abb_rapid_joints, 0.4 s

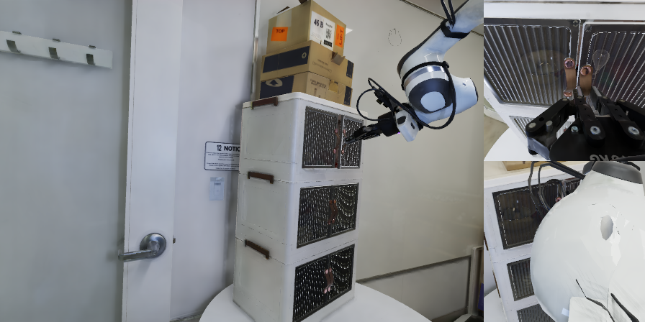R joints -19 -2 -6 -125 103 150 62, 636 -237 688, 91 13 -38, 13 -99 -1, 19. Camera 152 570 628, 82 -57 -4, -57 -82 5
MoveAbsJ [-18.8,-1.6,-6.3,-124.8,103.2,150.0,61.9], vmax, fine, tool0;
g_MoveTo 19.4;

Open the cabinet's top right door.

MoveAbsJ [-20.1,-5.3,-7.6,-128.8,97.7,149.7,65.0], vmax, fine, tool0;
g_MoveTo 0.0;
